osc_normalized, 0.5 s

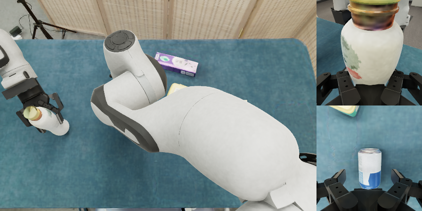R 552 103 117, 0 0 -100, -100 -6 0, 85. L 437 371 118, -68 -50 -54, -58 81 -2, 55. Camera 246 -8 850, 37 3 -93, 8 -100 0

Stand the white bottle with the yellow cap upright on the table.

[0.000, 0.000, 0.000, 0.000, 0.000, 0.000, -1.00, 0.001, -0.001, 0.005, 0.005, -0.006, 0.001, 0.62]
